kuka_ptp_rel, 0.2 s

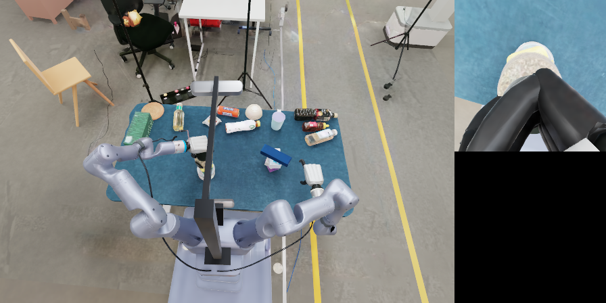R joints 23 -68 -26 -94 -71 107 -6, 318 -411 168, 40 42 -81, 88 8 47, 94, tips -24 75 135, -35 157 140, -32 79 89, -45 82 71, -59 81 57. L joints -68 -48 -10 -99 121 30 -23, 387 95 227, 0 0 -100, 28 -96 0, 63, tips -2 87 129, 13 139 146, 18 81 91, 33 83 75, 50 82 65. Camera -190 -37 1274, 50 0 -87, 0 -100 0

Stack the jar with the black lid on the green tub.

R: GRIP(97.6)
L: PTP_REL {A1 0.00, A2 0.01, A3 0.01, A4 0.07, A5 0.08, A6 0.21, A7 -0.09}
L: GRIP(26.3)
